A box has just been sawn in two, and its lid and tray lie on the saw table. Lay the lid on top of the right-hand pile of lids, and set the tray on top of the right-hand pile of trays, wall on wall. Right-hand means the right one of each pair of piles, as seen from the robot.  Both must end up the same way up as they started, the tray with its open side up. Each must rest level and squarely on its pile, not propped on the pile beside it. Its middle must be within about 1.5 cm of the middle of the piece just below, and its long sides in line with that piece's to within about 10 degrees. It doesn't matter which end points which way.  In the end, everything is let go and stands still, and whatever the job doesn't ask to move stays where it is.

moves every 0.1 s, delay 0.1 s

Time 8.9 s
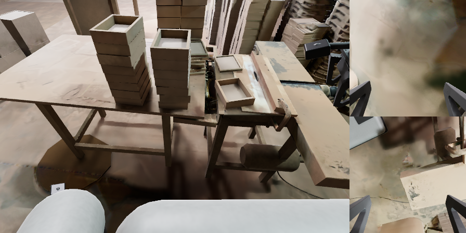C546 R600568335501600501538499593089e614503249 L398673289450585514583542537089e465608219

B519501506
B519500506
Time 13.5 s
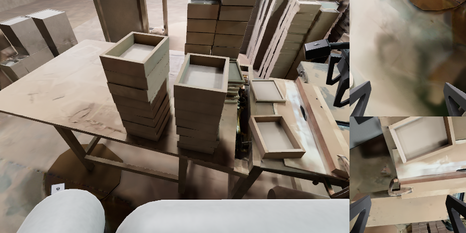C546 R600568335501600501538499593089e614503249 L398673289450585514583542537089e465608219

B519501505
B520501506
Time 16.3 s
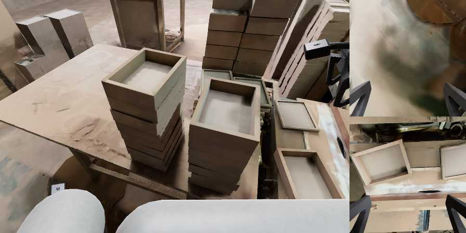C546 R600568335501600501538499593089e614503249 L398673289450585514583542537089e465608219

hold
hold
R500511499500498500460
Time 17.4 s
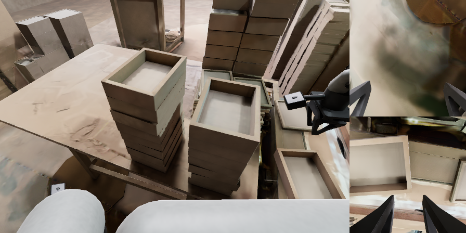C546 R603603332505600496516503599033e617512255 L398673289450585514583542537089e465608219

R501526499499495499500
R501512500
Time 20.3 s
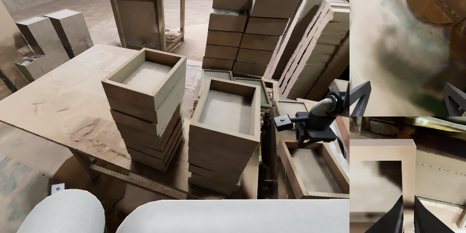C546 R602611331506600496513503599010e617516258 L398673289450585514583542537089e465608219

R486431507502507502491
R486431507502506501491
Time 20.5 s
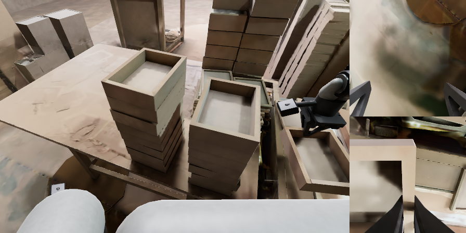C546 R599598333504600497517502599010e616511255 L398673289450585514583542537089e465608219

R486432506502506501491
R484432506502507502491
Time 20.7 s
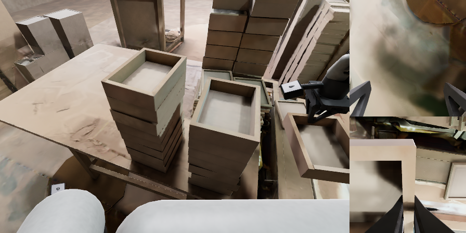C546 R597585334504600498521501598010e616508253 L398673289450585514583542537089e465608219

R481433506502507502491
R479434506501506502491
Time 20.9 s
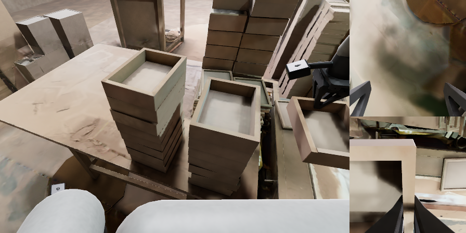C546 R595572335503600499527500596010e614505252 L398673289450585514583542537089e465608219

R465441504501505502491
R457446503502506502491
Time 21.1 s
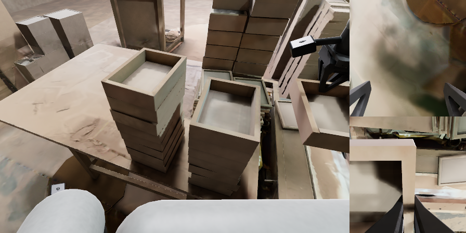C546 R589560337502600500531499595010e613502254 L398673289450585514583542537089e465608219

R445462500501503502491
R436473498
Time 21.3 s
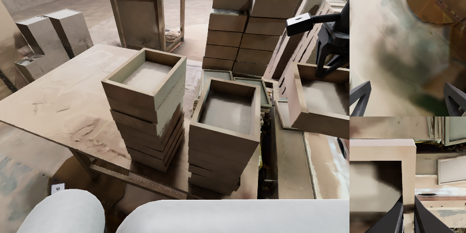C546 R580552337501600501536499593010e611500258 L398673289450585514583542537089e465608219

R431489495
R431498494
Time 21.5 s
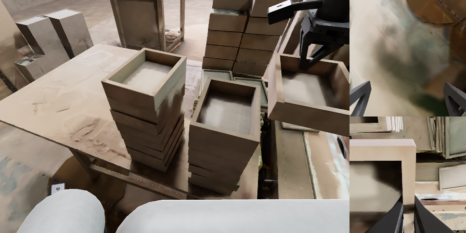C546 R566549337500600501535499594010e607499264 L398673289450585514583542537089e465608219

R439503493e473489531
R446503494e472489527
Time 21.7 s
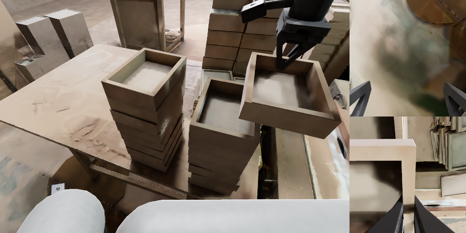C546 R553551335500600500534500594010e602498271 L398673289450585514583542537089e465608219

R462499497
R473497499
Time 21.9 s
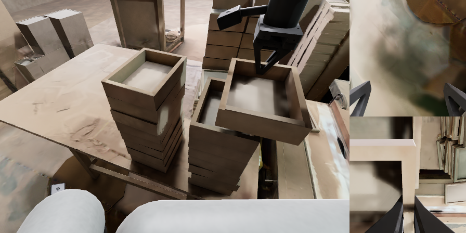C546 R545552335500600501533499594010e598497276 L398673289450585514583542537089e465608219

R486499498
R496498499
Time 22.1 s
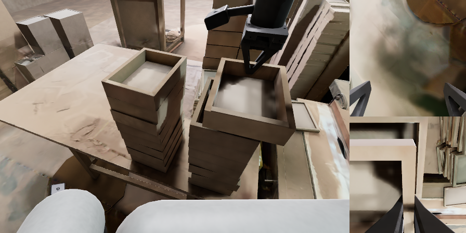C546 R542552334501600501533499594010e596497278 L398673289450585514583542537089e465608219

R500498499e498495497
R500497499e498495497
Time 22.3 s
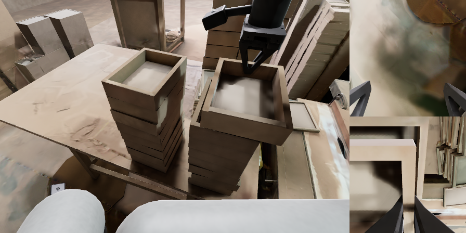C546 R542552334500600500534500594010e596496278 L398673289450585514583542537089e465608219

R500496500
R500497499
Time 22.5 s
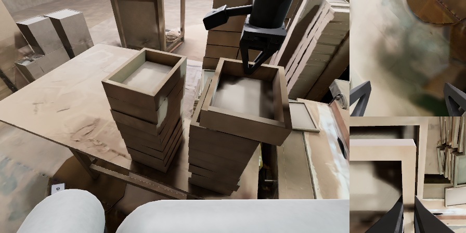C546 R542552334500600501534499594010e596496277 L398673289450585514583542537089e465608219

R500498499
R500498500
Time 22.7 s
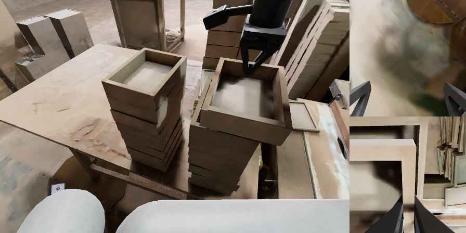C546 R542552334500600500534500594010e595496277 L398673289450585514583542537089e465608219

R499498500
R500498500
hold
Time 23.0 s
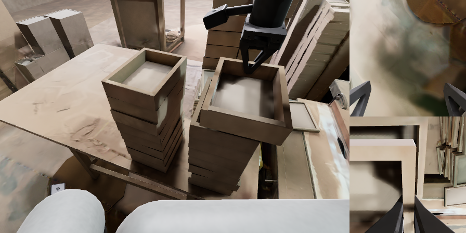C546 R542552334500600501534499594010e595496277 L398673289450585514583542537089e465608219

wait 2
R496503506
R493506513
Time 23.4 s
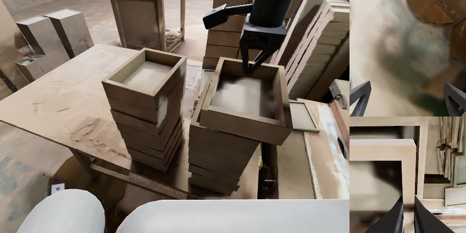C546 R542552335500600501534499594010e595496278 L398673289450585514583542537089e465608219

R491510516
R492513515500498500491
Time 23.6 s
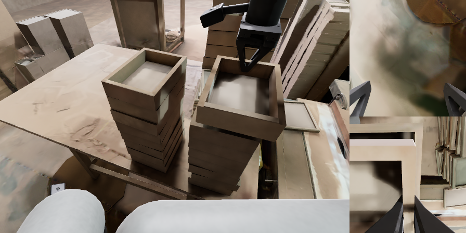C546 R540553337500600500534500594010e593497280 L398673289450585514583542537089e465608219

R495511511e492499506
R498509507e494496502
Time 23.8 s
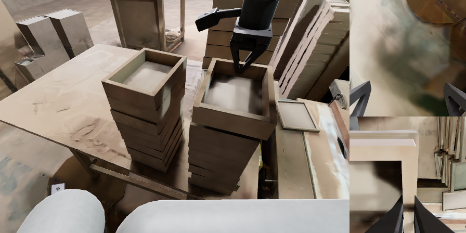C546 R539556340499600501532500595010e592498282 L398673289450585514583542537089e465608219

R499507501
R499506502
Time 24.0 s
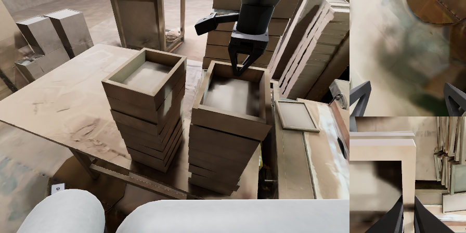C546 R539557341500600501533499594010e592497282 L398673289450585514583542537089e465608219

R500505500
R500503500
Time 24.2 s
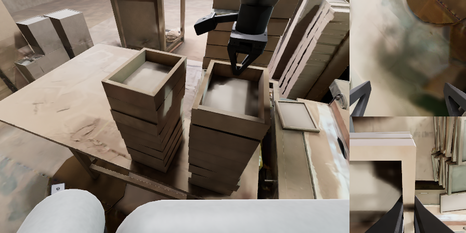C546 R539557341500600501533499595010e592498283 L398673289450585514583542537089e465608219

R500502499
R500502499
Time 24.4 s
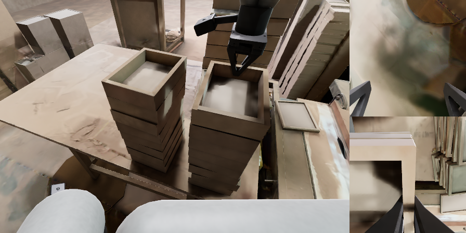C546 R539558341500600501533499595010e592498283 L398673289450585514583542537089e465608219

hold
hold
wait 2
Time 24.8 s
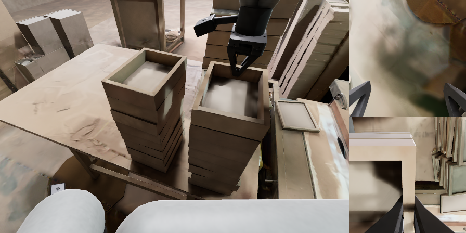C546 R539558341500600501532499595010e592498283 L398673289450585514583542537089e465608219

hold
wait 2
R500499500500500500525
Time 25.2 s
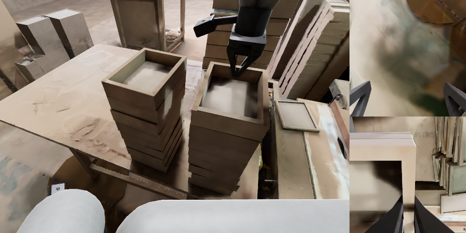C546 R538558341500600501532499595010e592498283 L398673289450585514583542537089e465608219

R500499500500500500525
R500499500500500500521
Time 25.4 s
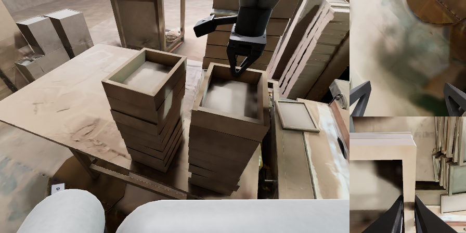C546 R538558341500600501532499595030e592498283 L398673289450585514583542537089e465608219

hold
hold
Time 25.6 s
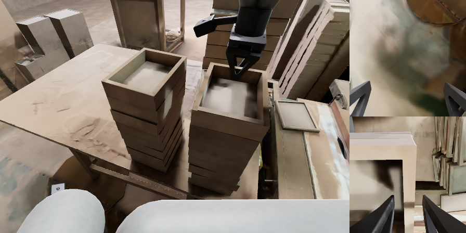C546 R538558341500600501532499595033e592498283 L398673289450585514583542537089e465608219

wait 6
R501488501
R501476501
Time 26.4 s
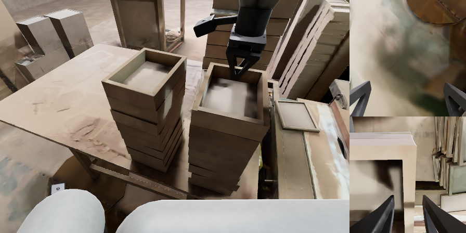C546 R538557340500600500533500595033e591497282 L398673289450585514583542537089e465608219

R520472511
R538477519
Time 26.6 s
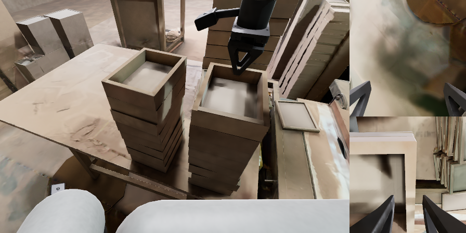C546 R539551341499600500530500595033e591494279 L398673289450585514583542537089e465608219

R557493525e510492478
R564504527e513499483
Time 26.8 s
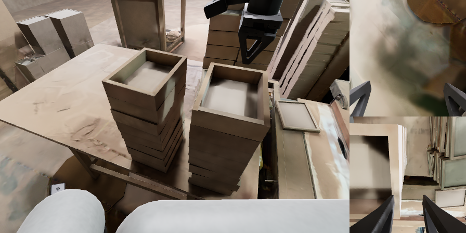C546 R550550347500600500531500595033e592493276 L398673289450585514583542537089e465608219

R561515523
R559521521
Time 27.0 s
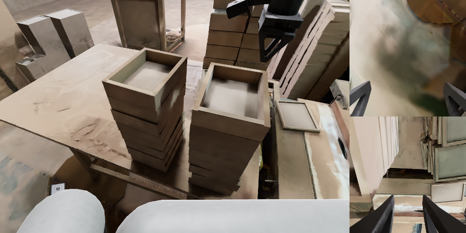C546 R561552352499600501531499595033e595494273 L398673289450585514583542537089e465608219

R558536515499500498500
R558543511499499497500
